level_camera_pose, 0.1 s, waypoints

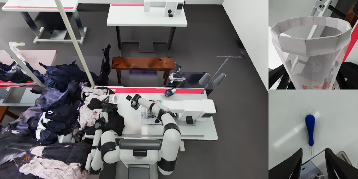R 13 1283 601, -4 98 18, 59 -12 80, 38. L -205 1124 589, 30 4 95, 44 88 -18, 72. Camera 1349, 0 85 52, 100 0 0
R503821400496598518559488580038 L449781397530504595544588482072

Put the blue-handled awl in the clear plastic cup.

R503822401496598518559488580034 L449781397530504595545588482068
